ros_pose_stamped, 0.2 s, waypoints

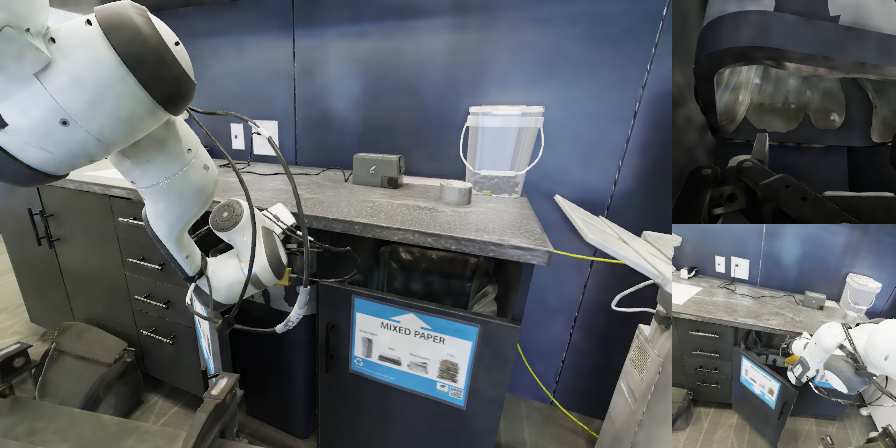R 818 91 -149, 82 0 -57, -2 100 -2, 88. Camera 14 -229 226, 93 20 -32, 22 -98 2
pose: {position: {x: 0.8182, y: 0.0913, z: -0.1491}, orientation: {x: -0.014, y: 0.887, z: -0.005, w: 0.462}}
gripper: {position: 0.0882}

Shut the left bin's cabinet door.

pose: {position: {x: 0.8174, y: 0.0920, z: -0.1479}, orientation: {x: -0.014, y: 0.888, z: -0.005, w: 0.460}}
gripper: {position: 0.0880}
